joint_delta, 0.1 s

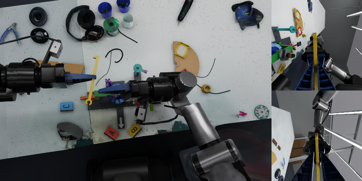R joints -26 -20 17 -62 -132 81 70, 351 36 269, 1 96 27, -1 -27 96, 15. L joints -47 57 -48 -75 -30 -64 -80, 395 65 277, -1 -97 -26, 0 -26 97, 8. Camera 241 -57 859, 17 -2 -99, -11 -99 0

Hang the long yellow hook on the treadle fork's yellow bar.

R502502500500500501498499 L500500500500500500500492
